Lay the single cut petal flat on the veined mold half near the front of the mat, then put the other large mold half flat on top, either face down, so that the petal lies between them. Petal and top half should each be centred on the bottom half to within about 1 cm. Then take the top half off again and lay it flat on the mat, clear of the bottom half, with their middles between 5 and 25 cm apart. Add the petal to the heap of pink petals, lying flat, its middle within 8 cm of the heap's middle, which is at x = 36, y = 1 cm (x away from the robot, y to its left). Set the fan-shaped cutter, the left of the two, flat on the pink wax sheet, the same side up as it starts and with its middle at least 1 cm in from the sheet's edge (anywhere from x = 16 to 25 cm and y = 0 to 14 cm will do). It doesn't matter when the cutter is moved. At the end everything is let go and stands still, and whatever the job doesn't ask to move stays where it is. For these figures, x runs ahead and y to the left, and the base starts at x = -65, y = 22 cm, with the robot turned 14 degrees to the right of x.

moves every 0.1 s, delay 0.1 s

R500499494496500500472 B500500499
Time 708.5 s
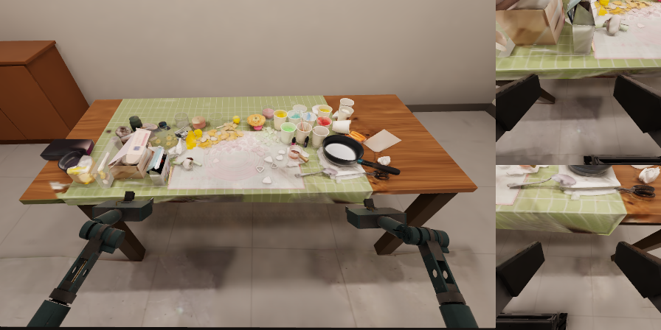C547 R604691377500570572600496503080e610642239 L399683379498565576600501501080e394643239 E500547

R499495490493500501472 L505504498
R499491481488501501490 L505504498
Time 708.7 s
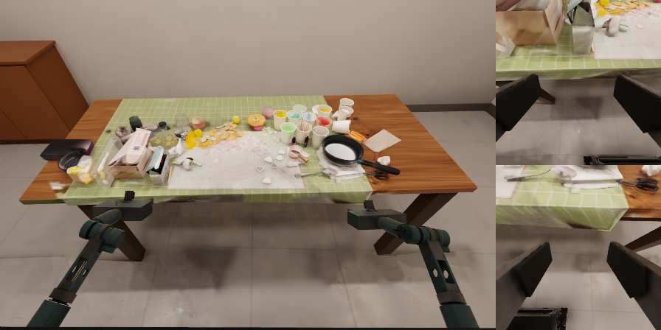C547 R604692376500572569600496504062e610642239 L399683379498565576600501501080e394643239 E500547

R499490473484501501500 L503503498
R498487467480501501500 L503503498
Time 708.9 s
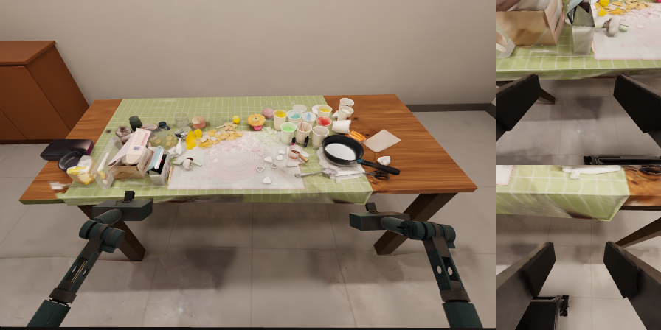C547 R604691369501581559600497503054e610642241 L399683379498565576600501501080e394643239 E500547

R499486462477501501500 L504503498
R499483463477501501500 L503502499
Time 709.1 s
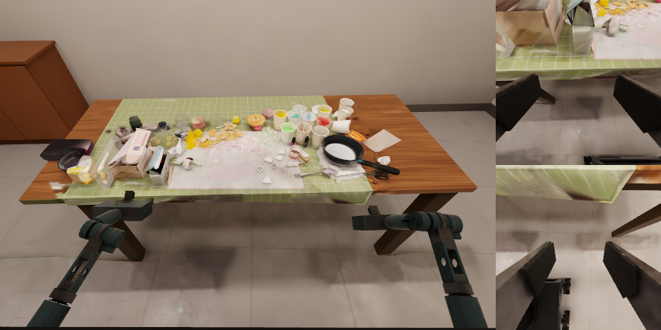C547 R604689360501590544600498503054e610642244 L399683379498565576600501501080e394643239 E500547

R499484462476501501500
R498486468479501501500
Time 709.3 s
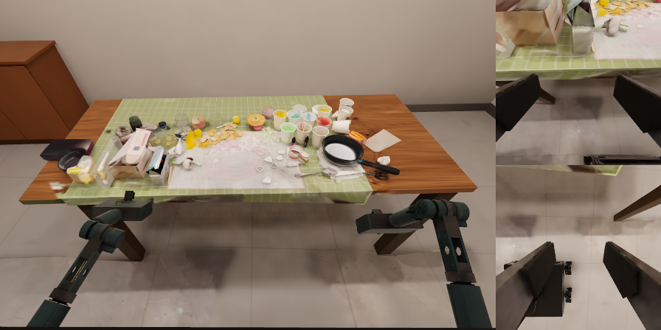C547 R605686350501597526600498502053e611641250 L399683379498565576600501501080e394643239 E500547

R498488473482501501500
R498491480487500501500
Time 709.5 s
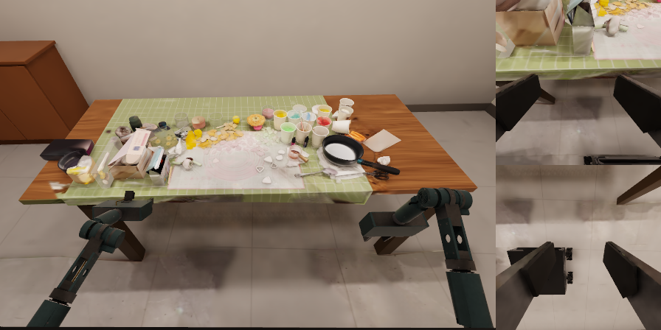C547 R605684343501599510600499501053e612641255 L399683379498565576600501501080e394643239 E500547

R499493488492500501500
R498496495496500501500
